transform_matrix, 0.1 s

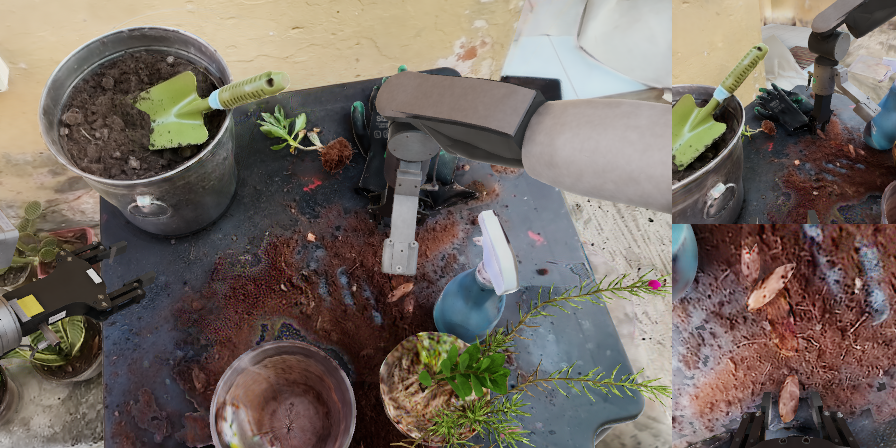R 502 -154 16, 0 0 -100, 42 91 0, 37. L 454 206 204, 41 -78 -48, -89 -46 0, 48. Camera 123 54 860, 43 -13 -89, -28 -96 0
right matrix: -0.906 0.423 0.001 0.502 0.423 0.906 -0.001 -0.154 -0.001 0.000 -1.000 0.016; gripper: 0.037
left matrix: 0.219 -0.888 0.405 0.454 -0.423 -0.461 -0.780 0.206 0.879 -0.001 -0.476 0.204; gripper: 0.048

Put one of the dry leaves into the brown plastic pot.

right matrix: -0.907 0.422 -0.001 0.500 0.422 0.907 -0.002 -0.155 0.000 -0.002 -1.000 0.009
left matrix: 0.221 -0.887 0.405 0.454 -0.424 -0.461 -0.779 0.206 0.878 0.000 -0.478 0.204
